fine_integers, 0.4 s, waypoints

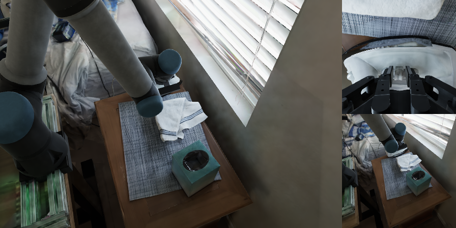R 462 224 80, -1 55 -83, -100 -1 0, 23. Camera 247 -465 788, 23 56 -79, 92 -38 0
46210,22389,7965,-18963,18861,5750,2280

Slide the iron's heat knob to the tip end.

46596,22469,7775,-19046,18761,5711,2277
